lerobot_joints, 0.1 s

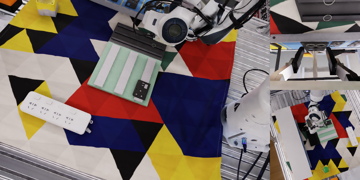R joints -2 13 -23 -149 -98 143 22, 355 -282 83, 2 -74 -67, 100 0 3, 49. Camera 399 423 743, -1 -49 -87, -94 -30 18
{"j1.pos": -2.4, "j2.pos": 12.6, "j3.pos": -23.1, "j4.pos": -149.4, "j5.pos": -97.8, "j6.pos": 142.6, "j7.pos": 22.2, "grip.pos": 61}

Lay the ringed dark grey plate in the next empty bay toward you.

{"j1.pos": -8.6, "j2.pos": 19.9, "j3.pos": -26.7, "j4.pos": -140.6, "j5.pos": -103.0, "j6.pos": 148.7, "j7.pos": 19.3, "grip.pos": 57}
